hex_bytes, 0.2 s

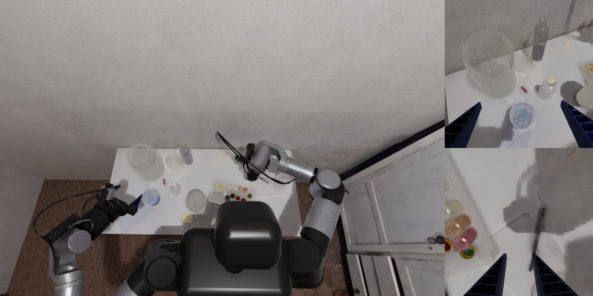R 168 1135 334, -4 100 2, 54 0 84, 34. L -386 917 201, 31 58 75, 92 0 -39, 103. Camera 1208, 0 92 40, 100 0 0

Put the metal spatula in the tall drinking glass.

8688A38077EB7EF874AB0800800800800800800000
